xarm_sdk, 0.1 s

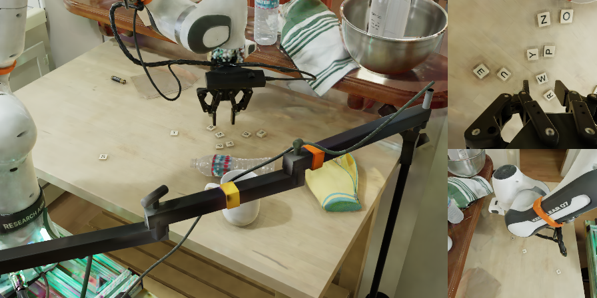R 533 -114 51, -3 2 -100, -72 70 4, 44. Camera -375 -796 811, 64 48 -60, 60 -80 0
arm.set_servo_cartesian([532.7, -114.0, 50.7, 178.0, -0.2, -134.3])
arm.set_gripper_position(422)

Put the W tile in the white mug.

arm.set_servo_cartesian([527.8, -105.7, 40.6, 179.7, 0.2, -120.6])
arm.set_gripper_position(420)
